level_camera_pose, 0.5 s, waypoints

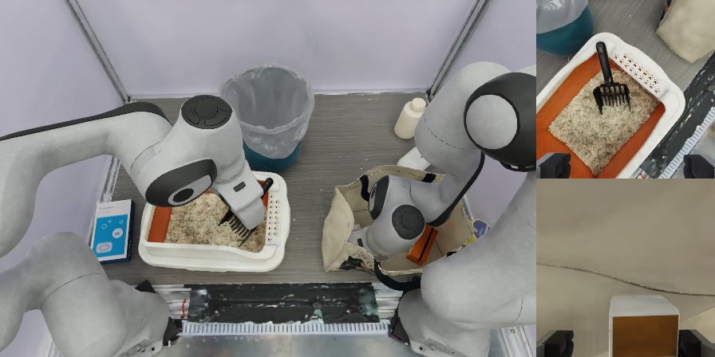R 247 928 289, -9 99 7, -99 -8 -14, 70. L -99 636 322, -1 100 2, 61 2 -79, 78. Camera 956, -2 86 50, 100 3 0
R562732322491599507401492486070 L475659330499600502561502421078

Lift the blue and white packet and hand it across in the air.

R561732323492599507401493486055
